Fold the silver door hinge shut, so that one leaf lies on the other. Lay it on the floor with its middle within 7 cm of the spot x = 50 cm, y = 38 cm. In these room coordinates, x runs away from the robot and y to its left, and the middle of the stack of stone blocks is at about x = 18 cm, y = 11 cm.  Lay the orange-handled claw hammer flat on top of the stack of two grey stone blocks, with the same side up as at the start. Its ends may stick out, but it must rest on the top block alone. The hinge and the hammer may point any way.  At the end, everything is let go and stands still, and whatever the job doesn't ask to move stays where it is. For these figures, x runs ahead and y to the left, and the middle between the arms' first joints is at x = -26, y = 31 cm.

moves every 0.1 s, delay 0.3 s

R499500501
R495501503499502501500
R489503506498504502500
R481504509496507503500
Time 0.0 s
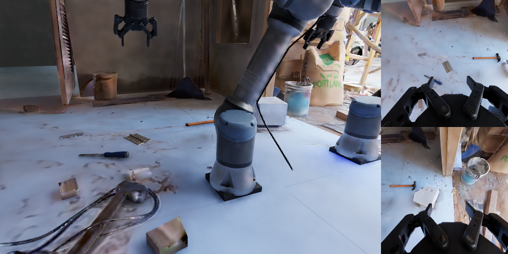C520 R655510559485589543594500534088 L446506478481588543593503536088

R475506512495509504500
R469508514494511505500
R464511516493513506500
R458513517492514506500
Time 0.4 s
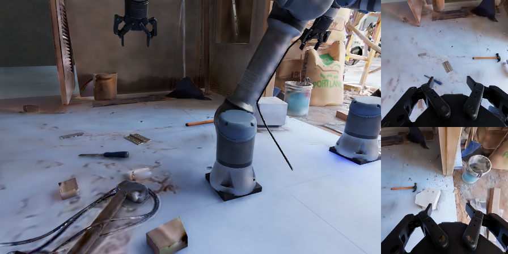C520 R650511561485590541596503528088 L446506478481588543593503536088

R454515518491516506500
R449519518491518506500
R446522517490519506500
R442527516490520505500
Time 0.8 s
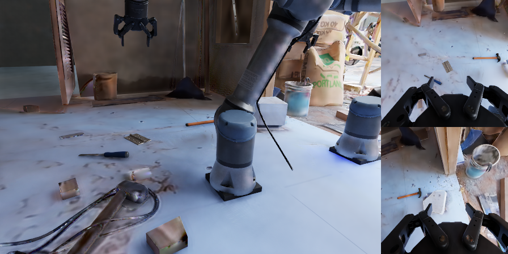C520 R637515567485593535599512511088 L446506478481588543593503536088

R440530515490521504500
R438534513490523504500
R436537511490523504500
R436540508490523503500
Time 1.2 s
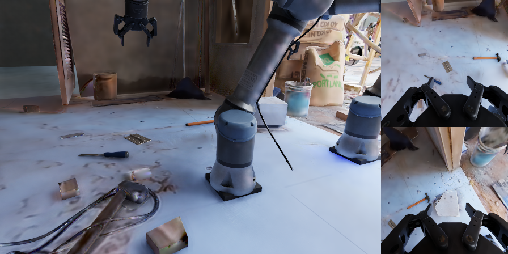C520 R618524573486595527597518485088 L446506478481588543593503536088

R436543505490523502500
R438546502490524501500
R440548499491523500500
R442549497492523499500
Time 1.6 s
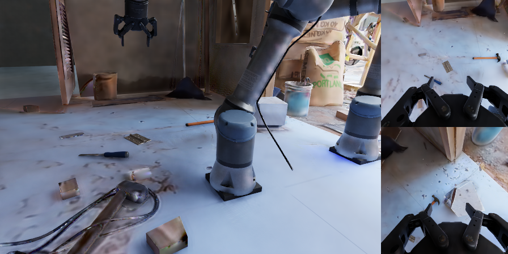C520 R595538577488598518588519456088 L446506478481588543593503536088

R445549495493522499500
R449549493493521499500
R454547491494519498500
R459545490495518498500
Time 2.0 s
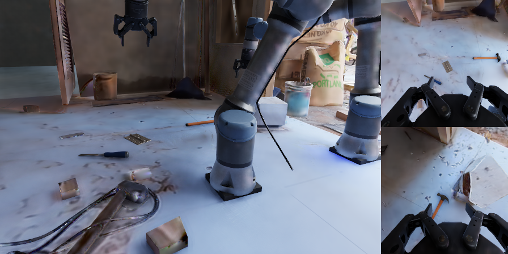C520 R573555577493599510570512430088 L446506478481588543593503536088

R464542489496517497500
R469539490496515498500
R473533491497512498500
R479527492498509498500
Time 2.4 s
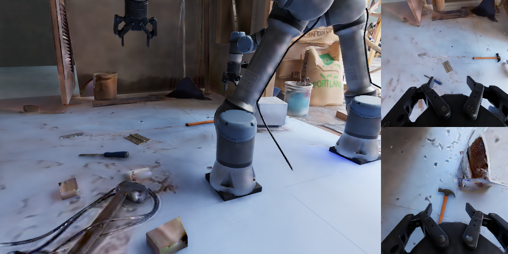C520 R557572574497600504551505414088 L446506478481588543593503536088

R485520493498507498500
R491512496499505499500
R496506498
R498502499
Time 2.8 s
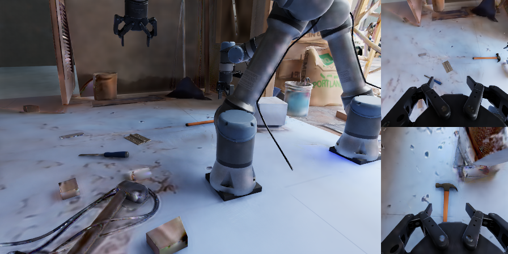C520 R548583571500600501538501408088 L446506478481588543593503536088

hold
hold
hold
hold
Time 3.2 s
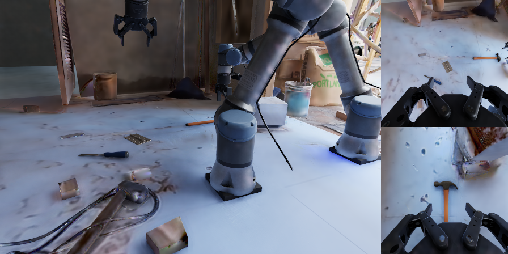C520 R547585571500600500535500406088 L446506478481588543593503536088

R497517501
R493552502
R492583501500502500500
R495577499
R499541499
R500511500
hold
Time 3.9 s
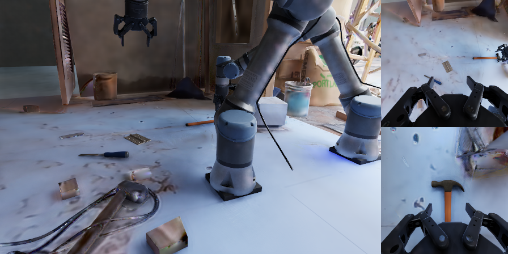C520 R544605571500600500534500406088 L446506478481588543593503536088

hold
hold
R500499500500500500460
R500499500500500500460
R500499500500500500460
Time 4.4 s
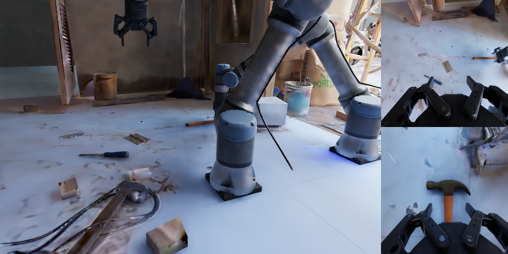C520 R544611571500600500534500406088 L446506478481588543593503536088

R500499500500500500460
R500499500500500500460
R500499500500500500460
R499499500500500500466
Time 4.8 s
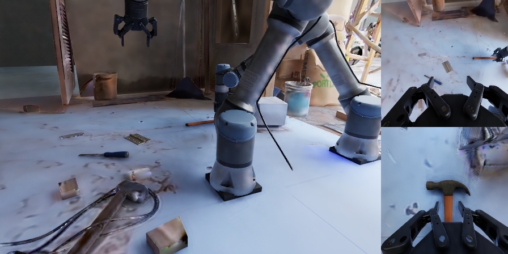C520 R544611571500600500534500406050 L446506478481588543593503536088

R500500500500500500476
R499500500500500500476
R500500500500500500476
R501484500
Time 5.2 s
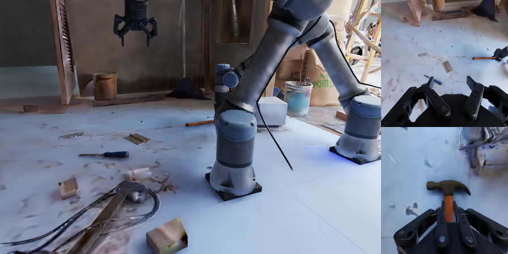C520 R544611571500600500534500406024 L446506478481588543593503536088

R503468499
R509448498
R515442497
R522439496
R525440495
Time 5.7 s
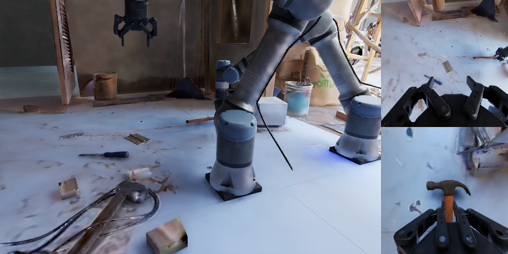C520 R545604570501600500534500406024 L446506478481588543593503536088

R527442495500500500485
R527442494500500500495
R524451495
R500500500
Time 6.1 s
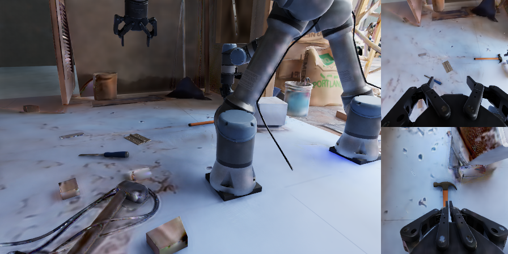C520 R553582569500600500534500406002 L446506478481588543593503536088

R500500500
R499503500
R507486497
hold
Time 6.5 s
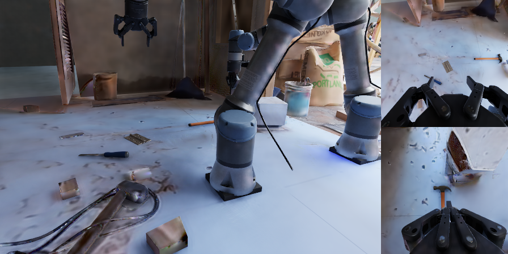C520 R558571568500600500534500406000 L446506478481588543593503536088

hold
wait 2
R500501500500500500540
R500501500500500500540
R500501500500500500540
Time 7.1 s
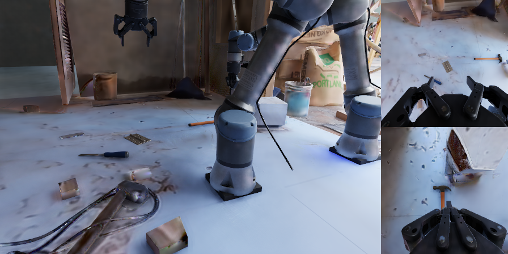C520 R559569567500600500534500406000 L446506478481588543593503536088

R500501500500500500540
R500501500500500500540
R500500500500500500540
R501500500500500500535
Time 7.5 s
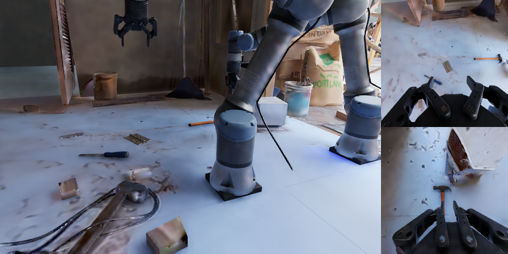C520 R559569567500600500534500406033 L446506478481588543593503536088

R501500500500500500522
R500500500500500500509
hold
hold
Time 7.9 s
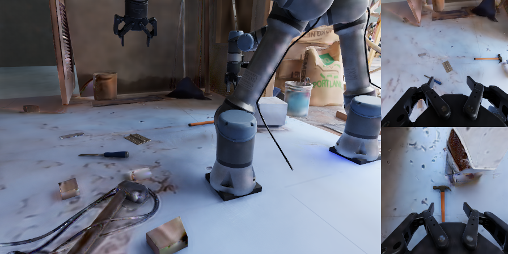C520 R559570567500600500534500406083 L446506478481588543593503536088

hold
R488524504
R468572508
R461593509
R477564504
R494519501
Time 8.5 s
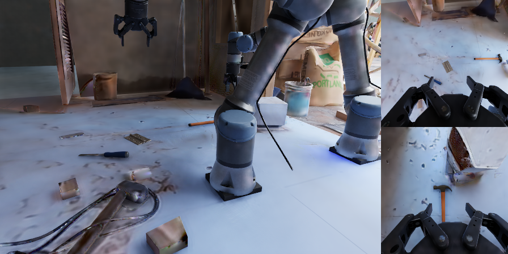C520 R556574568500600500534501406087 L446506478481588543593503536088

hold
hold
hold
R499517500
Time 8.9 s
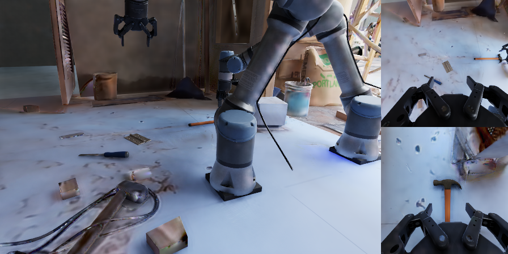C520 R548594570500600500534500406087 L446506478481588543593503536088

R500549500500501500500
R501563500
R502543499
R501514500
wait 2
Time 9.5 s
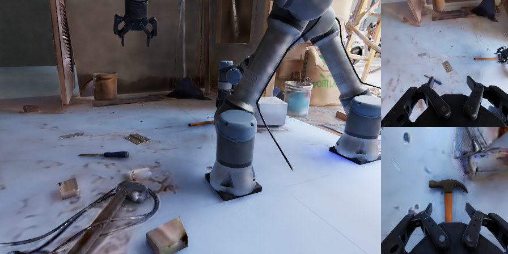C520 R548609570500600500533500406087 L446506478481588543593503536088

hold
R501501500500500500460
R501500500500500500460
R500500500500500500460
R500499500500500500460
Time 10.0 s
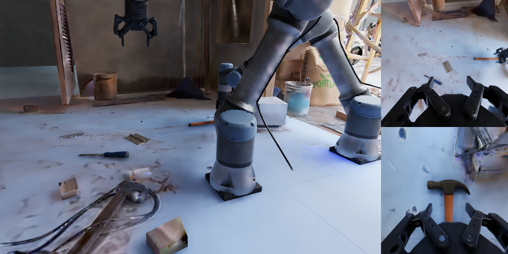C520 R548610570500600500533500406087 L446506478481588543593503536088

R500499500500500500460
R500500500500500500460
R500499500500500500464
R500499500500500500476
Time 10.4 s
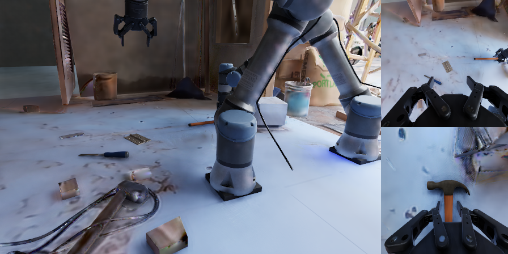C520 R548611570500600500533500406041 L446506478481588543593503536088

R500500500500500500476
R499500500500500500476
hold
hold
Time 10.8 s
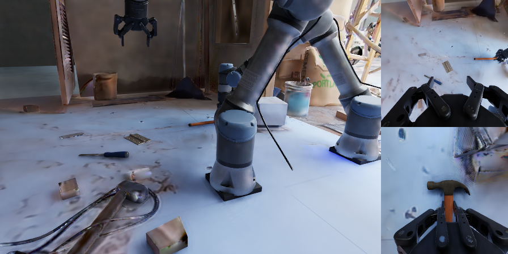C520 R548610570500600500533500406024 L446506478481588543593503536088

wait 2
R501484500
R502468499
R506449499
R510442498
R515438497
R518438497
R519439497
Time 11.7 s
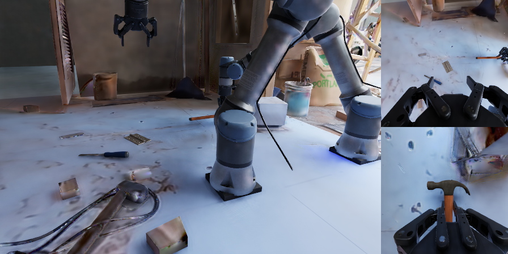C520 R550599570501600500533500405024 L446506478481588543593503536088

R519439497
R516447497
R514455497
R508475498
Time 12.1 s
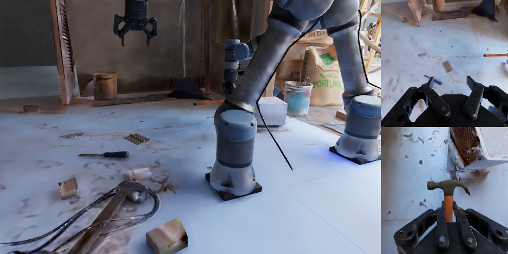C520 R556577568501600500533500405024 L446506478481588543593503536088

R504488499
hold
hold
R504499500500498500490
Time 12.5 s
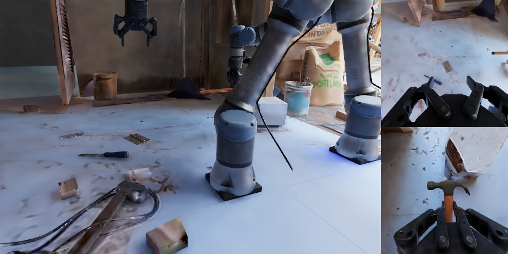C520 R560563567500600500533500405024 L446506478481588543593503536088

R516500499500494500490
R532501498500489500490
R548503495500484500490
R559504493500480500490
R567507489500477500490
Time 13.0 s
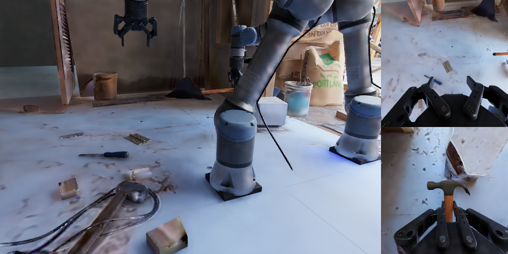C520 R564563567500600500537500407024 L446506478481588543593503536088

R570509487500475501490
R569512484500475501490
R564513483500477500490
R555513483500480500490
